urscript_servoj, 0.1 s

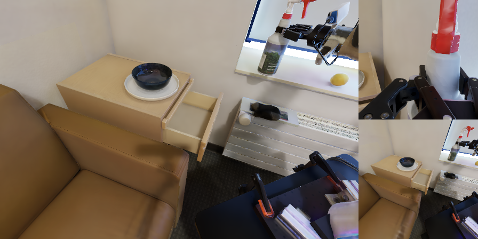R joints -64 30 27 -121 105 116 22, 639 -237 284, 92 39 -5, 40 -92 5, 45. Camera 58 423 487, 66 -27 -70, -33 -94 6
servoj([-1.1175, 0.5192, 0.4729, -2.1131, 1.8337, 2.0332, 0.3812])
rq_move(128)

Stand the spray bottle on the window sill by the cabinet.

servoj([-1.0417, 0.6943, 0.4569, -1.8316, 1.8753, 2.1424, 0.4805])
rq_move(240)
